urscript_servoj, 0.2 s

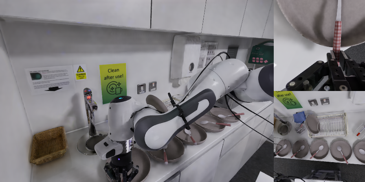R joints -7 35 58 -101 -24 120 -78, 458 456 53, -9 9 -99, -69 -72 0, 14. Camera 142 627 555, 75 -58 -33, -61 -79 0
servoj([-0.1156, 0.6127, 1.0128, -1.7620, -0.4260, 2.0901, -1.3619])
rq_move(213)

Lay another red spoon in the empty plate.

servoj([-0.1123, 0.5916, 1.0062, -1.7702, -0.4220, 2.0814, -1.3522])
rq_move(255)
